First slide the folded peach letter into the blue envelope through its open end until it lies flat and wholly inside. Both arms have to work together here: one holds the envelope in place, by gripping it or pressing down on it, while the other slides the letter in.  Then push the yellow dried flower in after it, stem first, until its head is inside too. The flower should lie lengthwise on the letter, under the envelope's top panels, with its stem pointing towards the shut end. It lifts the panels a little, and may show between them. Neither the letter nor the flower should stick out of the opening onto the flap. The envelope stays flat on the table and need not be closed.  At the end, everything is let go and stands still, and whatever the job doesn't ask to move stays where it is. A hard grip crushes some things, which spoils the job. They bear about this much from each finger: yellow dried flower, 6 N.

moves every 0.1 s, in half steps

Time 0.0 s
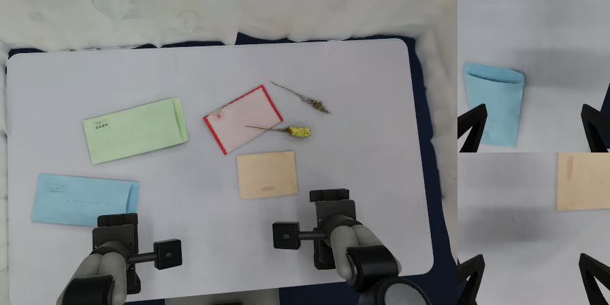C584 R553650229501600504495496600089e609563176 L460653218499600499507499400089e409564162

R495520522 L475508508
R487542539 L451514519500504500500
R486534531 L453512517
R480536527496496504488 L453512517500502502491
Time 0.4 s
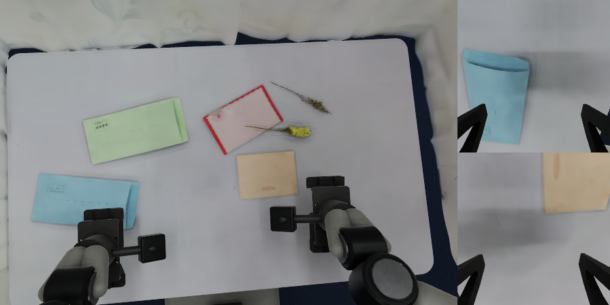C584 R553655235502600504496496600086e607568181 L453655220499600499505499400087e409562160

R477544539496496504488 L451514519500504500491e503482490
R479554549496496502493e471542544 L432520526502502500495e501482490
R475556540494496502494e469542542 L430514528502502502495
R475556542494496502493 L438514528502504500495
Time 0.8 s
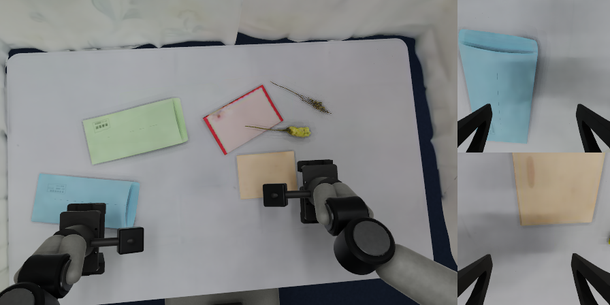C584 R551663244501600503495497600074e603574187 L443660223500600498502498400079e409561159

R475554542494496504500 L436514528502504500500
R478560533496496504500 L430520522500504500494
R480562523 L432522522500504500494
R481562515 L436518524
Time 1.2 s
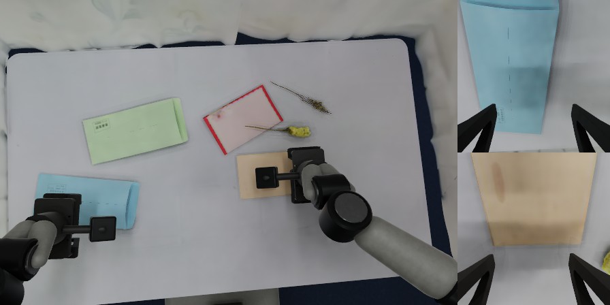C584 R549676252501600501494499600070e598583193 L428664229500600500498500400070e408562158

R484536507 L436520524500504502494
R488512503 L436522524500506500494
R490502501 L440520522
R492500501 L444522522500504500494
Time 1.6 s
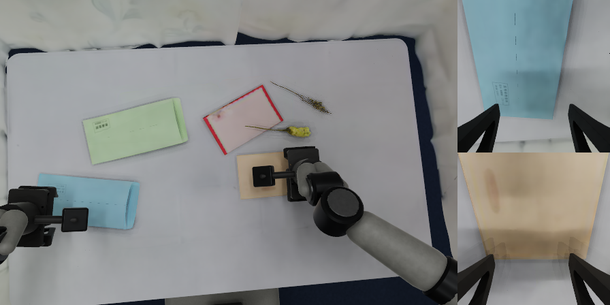C584 R548679253501600500494500600070e596586194 L415668234500600500496500400063e408565160

R492500501 L448522525500506500494
R492500501 L455520521
R492500501 L471516514
R500500500 L500500500
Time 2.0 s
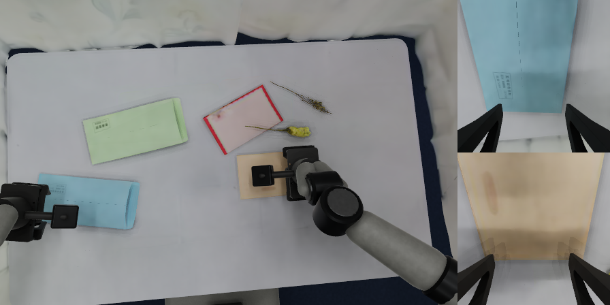C584 R548679253500600500493500600070e596586194 L411670235500600500491500400059e408567161

R500500500 L500500500500500500500
L502496504
L504496502
L508494503
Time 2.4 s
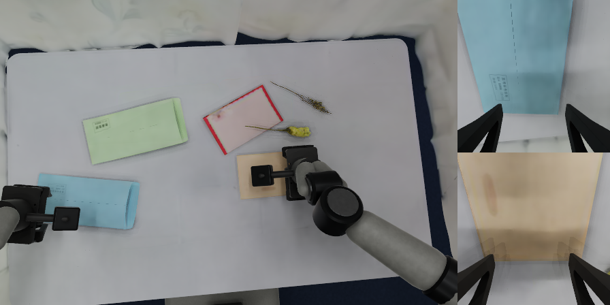C584 R547678253500600501493499600070e596586194 L411670234500600499492499400059e407567161

L504496504
L504496504
L502500506
L498502506502500502500
L493504508502500504500
L493504510502500506500
L495506510
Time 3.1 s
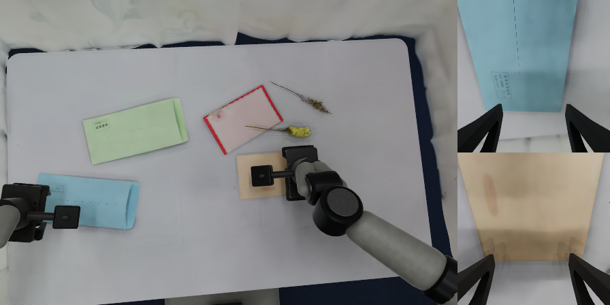C584 R547679253500600500493500600070e596586194 L410670235498600500492500400059e408567161

L498504506
L496506506502500504500
L494506506
L493508508502500504500
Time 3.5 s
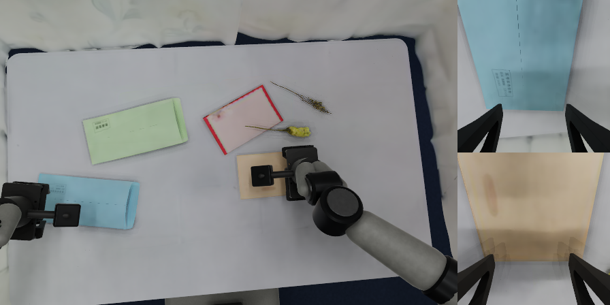C584 R547679253500600500493500600070e596586194 L409671236495600500492500400059e408568162

L494508506
L493508508502500504500
L495506508
L495506508
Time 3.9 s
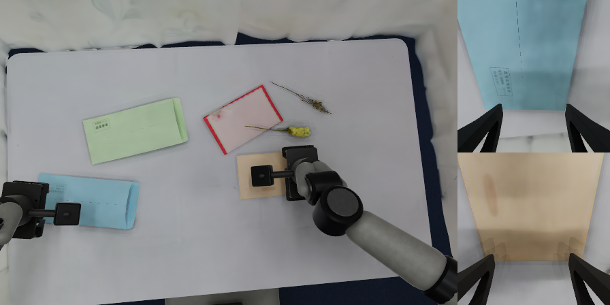C584 R547679253500600500493500600070e596586194 L408673236494600500492500400059e408569163

L493506508502500504500
L492508505
L493508508502500504500
L493508508502500504500
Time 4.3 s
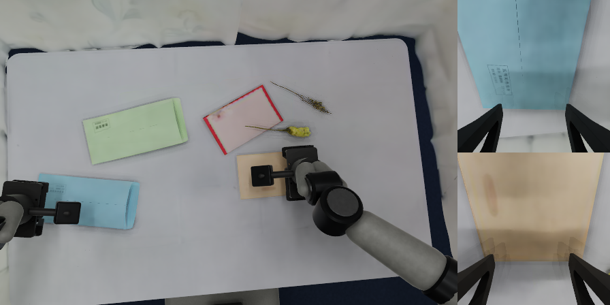C584 R547679253500600500493500600070e596586194 L407674236491600500491499400059e408570163

L497506508
L495504508502500504500
L493506508
L493508508502500504500
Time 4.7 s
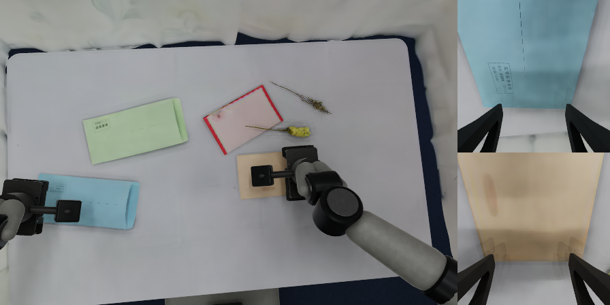C584 R547679253500600500493500600070e596586194 L406675237489599501491500400059e408571164

L493508508
L493506510502500504500
L495504510
L495504510502500504500
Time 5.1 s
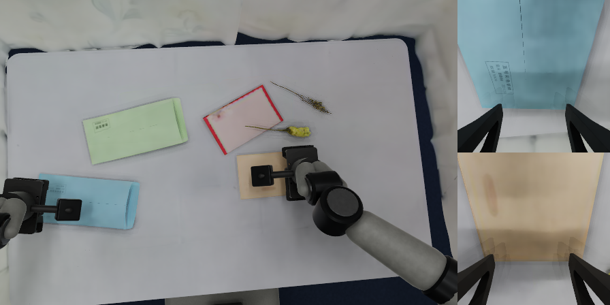C584 R547679253500600500493500600070e596586194 L405676238487599501491499400059e408572165

L493506510
L491506509502500504500
L493504510502500504500
L495504510502500504500
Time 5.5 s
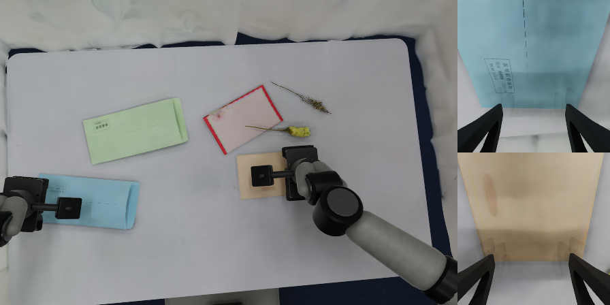C584 R547679253500600500493500600070e596586194 L403678238484599501491499400059e409573166

L495504508
L498502506
L498498506
L499498508
L499498508
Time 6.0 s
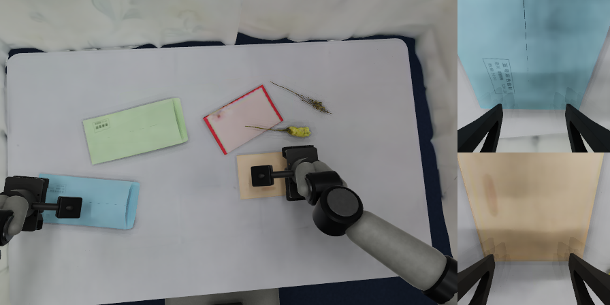C584 R547679253500600500493500600070e596586194 L403678239484599501491499400059e409574166

L499498508
L500498504
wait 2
R502504502
R504508504
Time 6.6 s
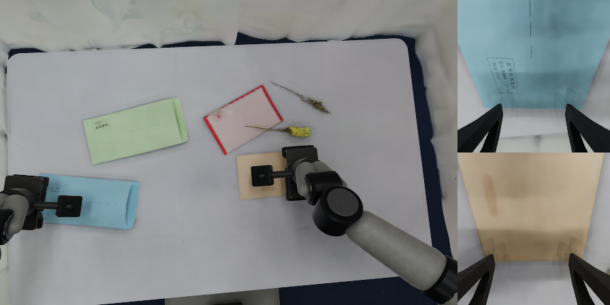C584 R548679253500600500493500600070e596586194 L403678239483599501491500400059e409574166

R506512504
R504510504
R500508504
R500510506
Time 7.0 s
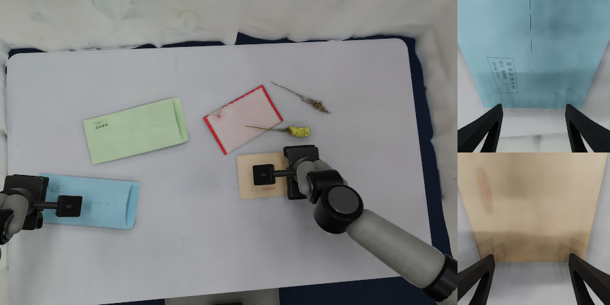C584 R549681254500600500493500600070e596587194 L403678239483599501491500400059e409574166

R503512508500498498500
R502510504
R496506502
R496508498
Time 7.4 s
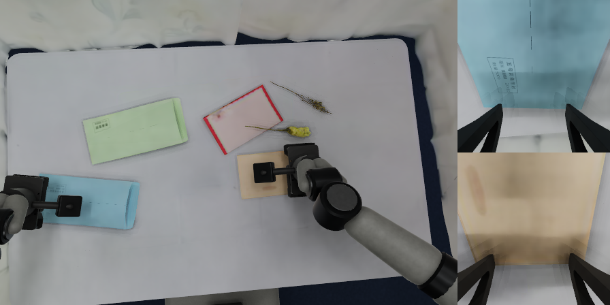C584 R549682255501600501493500600070e595588194 L403678239483599501491500400059e409574166

R498510498
R500510498
R498510498
R498510498
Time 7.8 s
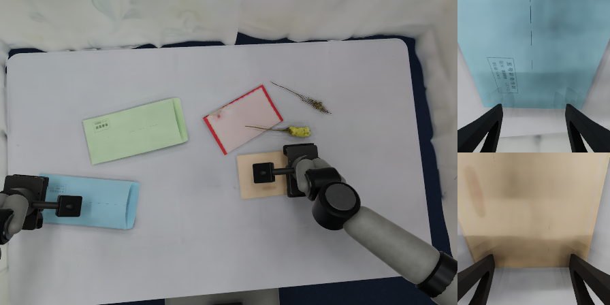C584 R549683255501600500493500600070e595588194 L403678239483599501491500400059e409574166

R500500500
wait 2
R500496498
R498494498
R498496498
R498500498 L496508502500498502500
R498504498500500502500 L492518503
R492504493 L496522502
R488500495 L500520496
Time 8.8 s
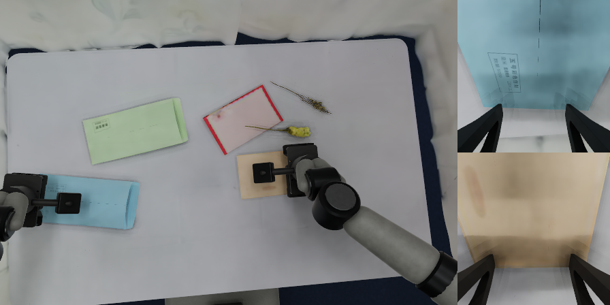C584 R549683255501600500492500600070e595589195 L401680240482598501493500400059e409576167

R471500486500502502500 L504514496
R459502479 L502510498
R440502472500504502500 L502508498
R430504465 L502508496
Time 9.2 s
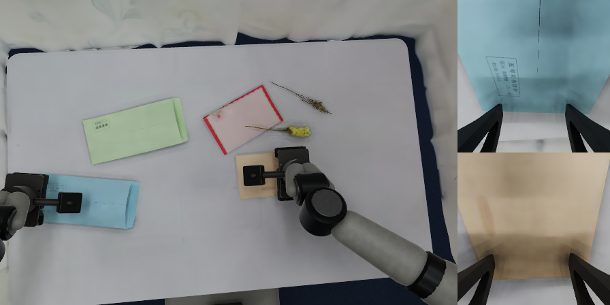C584 R542682252501600501495499600070e593590196 L401681240482598502493500400059e409576168

R426504463498504502500 L502508496
R426502463 L502508496
R426502463500504502500 L502508496
R426502461500504502500 L502508496
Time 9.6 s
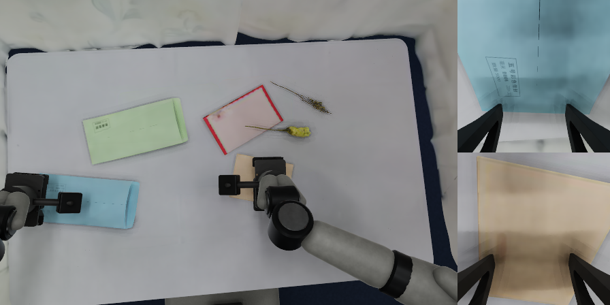C584 R530682247501600502499498600070e587595198 L401681240482598502492500400059e409576168

R428504461498504502500 L502508496
R428504461498504500500 L502506496
R428502461 L502508496
R428504461498502502500 L502508496
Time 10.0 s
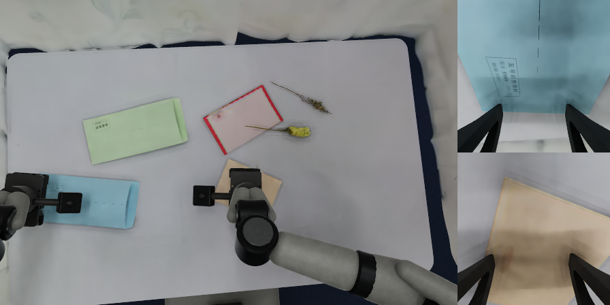C584 R516682241501600501502499600070e579600201 L401681240482598502492500400059e409576168

R432502466500504502500 L502506496
R432502464500506500500 L502506496
R438504466 L502508496
R446506470498502500500 L502506496
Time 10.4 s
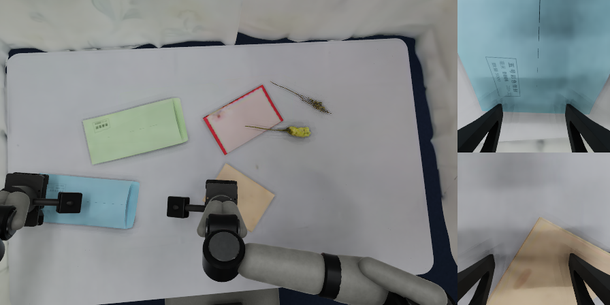C584 R503682234499600500505500600070e571605202 L401681240482598502492500400059e409576168

R459504477 L502508496
R469504482500504498500 L502508496
R475504484 L502508496
R479504489 L502508496
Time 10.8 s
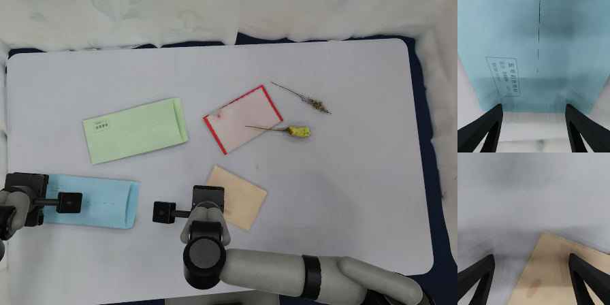C584 R497682231499600500507500600070e565608203 L401681240482598502492500400059e409576168

R485502489 L502508496
R489502491 L502508496
R492504493 L502506496
R494504494 L502508496
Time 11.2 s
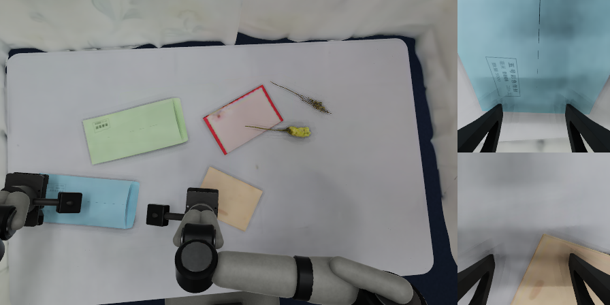C584 R494682230499600500507501600070e563609203 L401681240482598502492500400059e409576168

R496504494500502498500 L502508496
R494504494 L502508496
R492504493 L502506496
R494502496e490494505 L502506496
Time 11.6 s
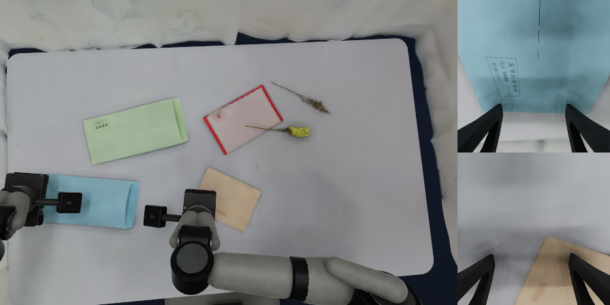C584 R493682229499600499508501600070e561610203 L401681240482598502492500400059e409576168

R498502496e494492506 L502508496
R502502496 L502508496
R504504496 L502508496
R502504498 L502508494
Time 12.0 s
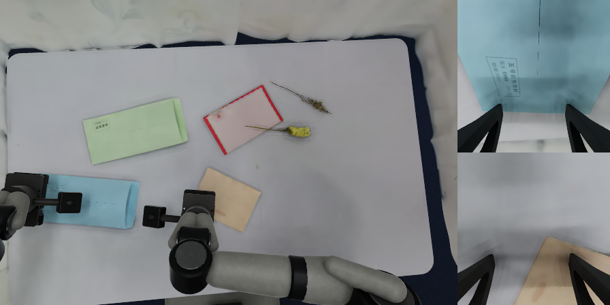C584 R492683229500600500508500600070e561609203 L401681240482598502492500400059e409576168

R502504498 L502506496
R502502498 L502506496
R502502498 L502508494
L502508496
L502508496
L502508496
R500494498 L502508496
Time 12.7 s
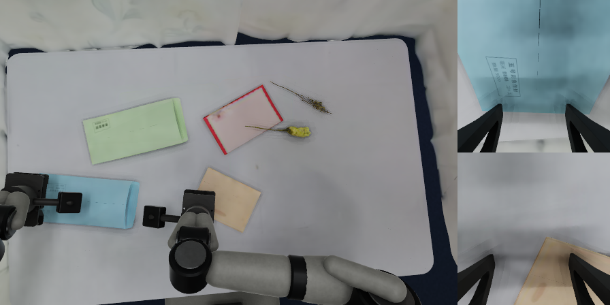C584 R492683229500600500508500600070e561609204 L401681241482598502492500400059e409576168

R500486498 L502506496
R504476498500502500500 L502508494
R508470501502506500500 L502508494
R538478506502516500500 L502506496
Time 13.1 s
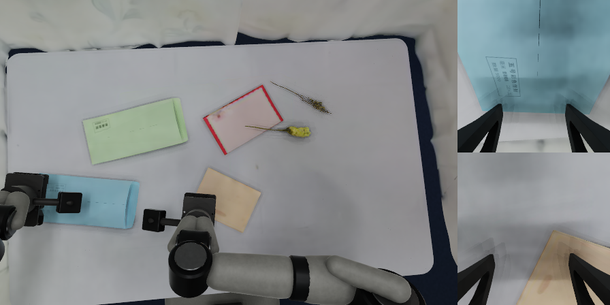C584 R493680227500600499510501600070e562607204 L401681241482598502492500400059e409576168

R565486516502526500500 L502508494
R571492521502524498500 L502508494
R569494513502524498500 L502508496
R564492508502524500500 L502506496
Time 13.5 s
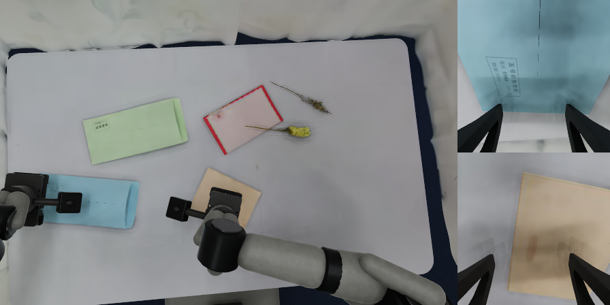C584 R506678230500600500526500597070e571606203 L401681241482598502492500400059e409576168

R562494508502524500500 L502508494
R552500505500518498500 L502508496
R538500502500512500500 L502506496
R530498504500510500500 L502508494
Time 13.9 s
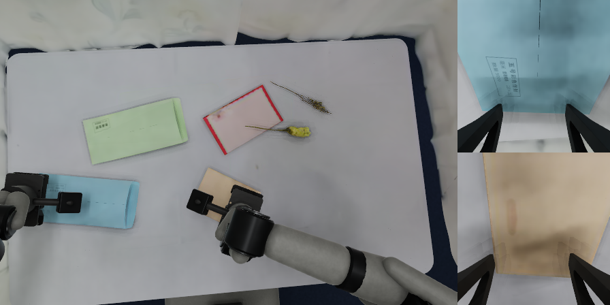C584 R515679231500600500536500593070e578607199 L401681241482598502492500400059e409576168

R528498506500510500500 L502508494
R526500506500510500500 L502508496
R520498503502508500500 L502508496
R516498503502506500500 L502508494
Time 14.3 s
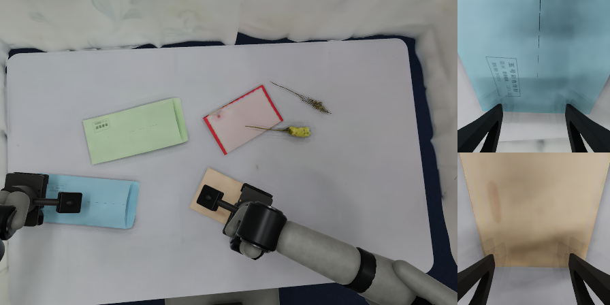C584 R519679231500600500542500591070e581608197 L401681241482598502492500400059e409576168

R514498503 L502506494
R514496505500506500500 L502506496
R512494505502506500500 L502508494
R510494507 L502508494
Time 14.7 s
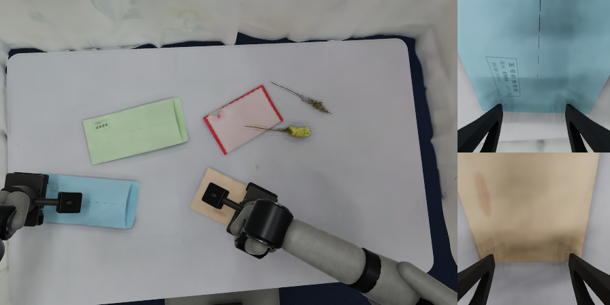C584 R522680232501600501545499589070e582609196 L401681241482598502492500400059e409576168

R508498501 L502506496
R504496502 L502506496
R500494504 L502508494
R498494504 L502508496
R500494504 L502508496
R500494504 L502506496
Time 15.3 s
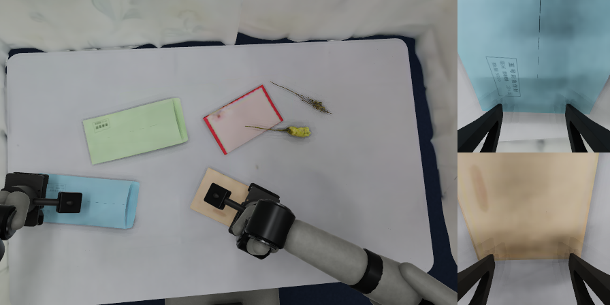C584 R523680231501600501545499589070e583608196 L401681241482598502492500400059e409576168

R500496502 L502506494
L502508494
L502508496
L504508496
L502506494
L502506494
R498504498 L502508494
R498510496498498500500 L502508494
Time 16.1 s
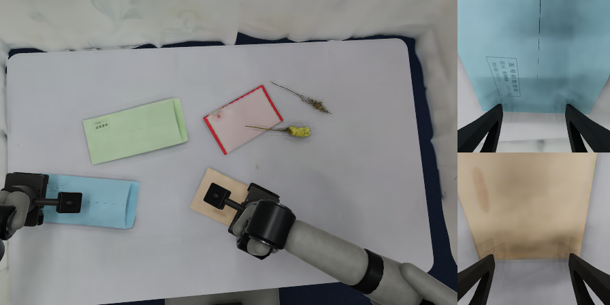C584 R522679231500600500545500589070e583608196 L401681241482598502492500400059e409576168

R498508496 L502508494
R496512496500496500500 L502508496
R496512502 L502508494
R498510498 L502508494
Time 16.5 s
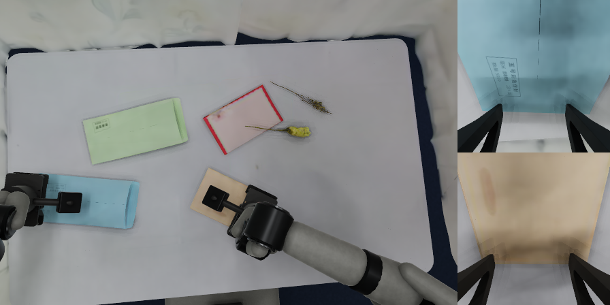C584 R522681230500600499544501590070e583607196 L401681241482598502492500400059e409576168

R500510500e499482510 L502508494
R500510500e499480510 L502508496
R504508504 L502508494
R502506506 L502506494
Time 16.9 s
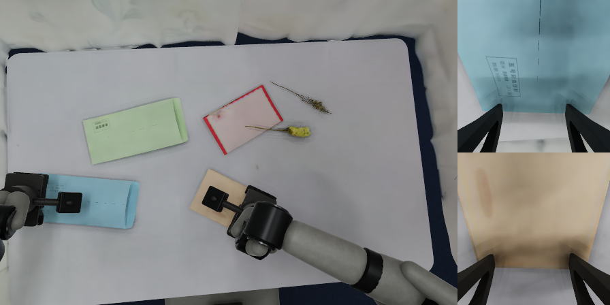C584 R521682230500600499543501590070e583605198 L401681241482598502492500400059e409576168

R502510504 L502506496
R502512502 L502508494
R502512500e495486508 L502508494
R500500500 L502508494
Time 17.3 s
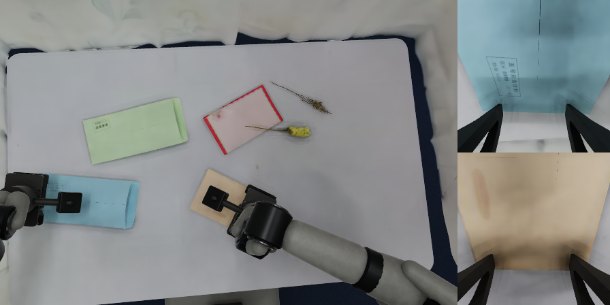C584 R521683230500600500543500590070e583604198 L401681241482598502492500400059e409576168

R500500500500500500500 L502508494
L502506494
L502508494
R498504498 L502508496
R496504498e498510496 L502508494
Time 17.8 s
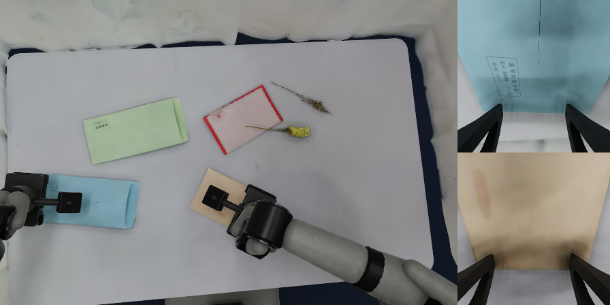C584 R521682231499600500543500590070e583603198 L401681241482598502492500400059e409576168

R498502498e500510496 L502506494
L502506496
L502508494
L502508494
L502508494
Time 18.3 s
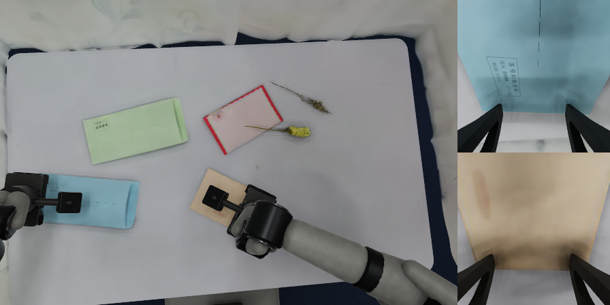C584 R521683231499600500543501590070e583604198 L401681241482598502492500400059e410576168

L502508494
L502508494
L504508494
L502508494
R500504498 L502508494
R500508498502500498500 L502508494
R492508499502498498500 L504508494
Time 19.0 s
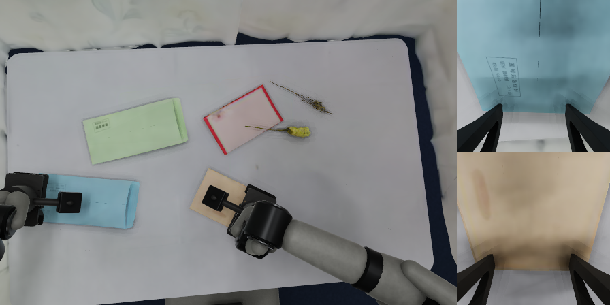C584 R521683231500600500543500590070e582604198 L401681241482598502492500400059e410576168

R482506499500494500500 L502506496
R466506498500490500500e475484520 L502508494
R454506499500486502500 L502508494
R442506502502486506500 L502506494
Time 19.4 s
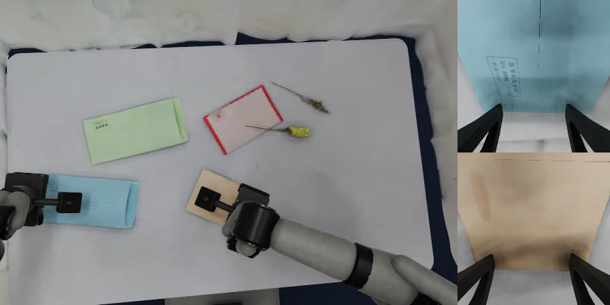C584 R518682232503600501537498593070e578601202 L401681241482598502492500400059e410576168

R436506496500484506500 L502508494
R438506492500482504500 L502508494
R438506492500482506500 L504508494
R438506492498482506500 L502508494
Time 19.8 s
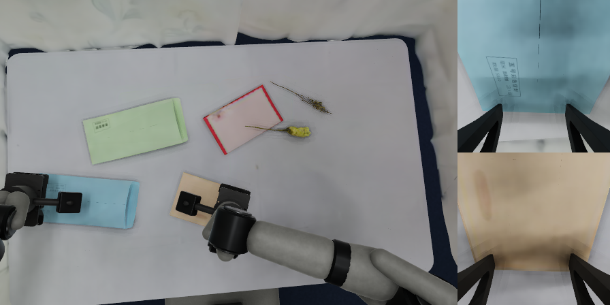C584 R509682232502600501527499596070e570599205 L401681241482598502492500400059e410576168

R442506492498482504500e450468523 L502508494
R440506494500480504500e448466523 L502506494
R438506496500482506500 L502508494
R452506491498488506500 L502508494
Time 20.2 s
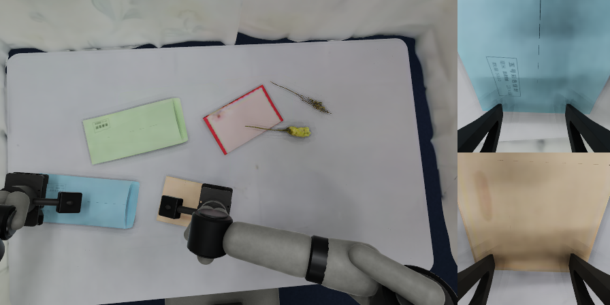C584 R500682232502600501517499599070e562594209 L401681241482598502492500400059e410576168

R462506492500490506500 L502508494
R470506492500490504500 L502506494
R472506494500490502500e471480508 L502508494
R470506494500490504500e471480508 L502508494
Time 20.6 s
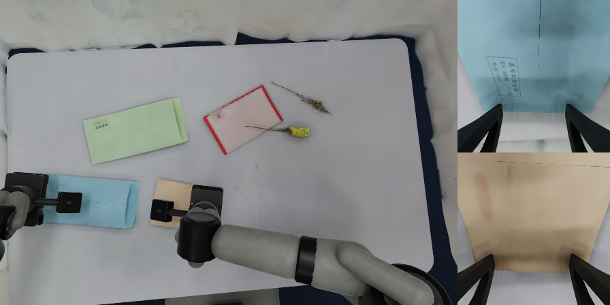C584 R496682232502600501511498599070e558592210 L401681241482598502492500400059e410576168

R474506498500494504500 L502508494
R476506494498494504500 L502508494
R478506493498494504500 L502508494
R476506492500494504500 L502508494
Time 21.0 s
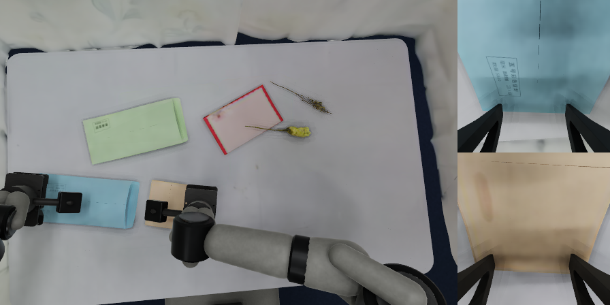C584 R493682232501600501509499600070e555590211 L401681241482598502492500400059e410576168

R478506493500494504500 L502508494
R482506493500494502500 L504508494
R486506493 L502508494
R490506493 L502508494
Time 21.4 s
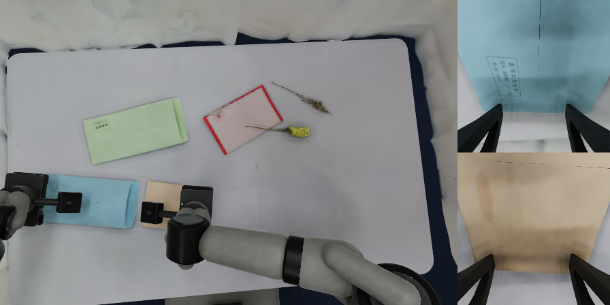C584 R492682232501600501507499600070e553590211 L401681241482598502492500400059e410576168

R492506493 L504508494
R494506494 L502508494
R494506494 L504508494
R494506496 L502508494
R494506494 L504508494
R494506494 L504508494
R484506495 L502508494
R476506494498496504500 L504508494
R470504494498496504500 L504508494
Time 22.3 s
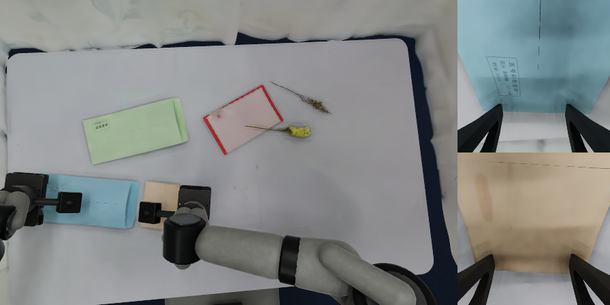C584 R490683232502600501506499600070e552590211 L401681241482598502492500400059e410576168

R468506494500496504500 L502508494
R470506494 L504508494
R478506495 L502508494
R482506495 L502508494
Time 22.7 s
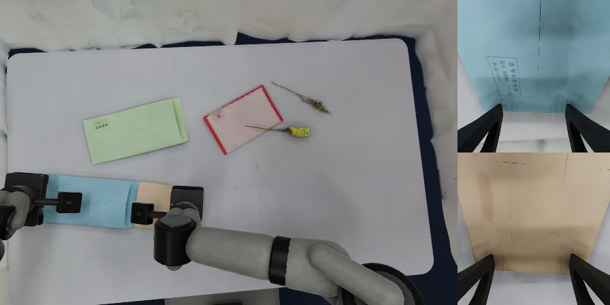C584 R487682232501600501505499600070e549590211 L401681241482598502492500400059e409576168

R482506495 L502508494
R480504497e482492501 L502508494
R482506495e482492501 L502508494
R486504497 L502506494
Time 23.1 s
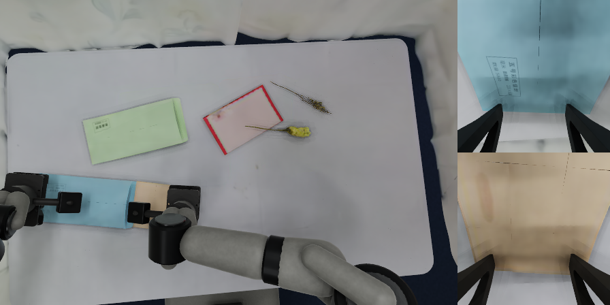C584 R485683232502600501505499600070e547589211 L401681241482598502492500400059e409576168

R488504497 L502506494
R490504497 L502506494
R490504497 L502506496
R490504497 L502506496
R492504497 L502506494
R492504497 L502506494
R494504498 L502506496
R494504498 L502506496
R486504497500494502500 L502506494
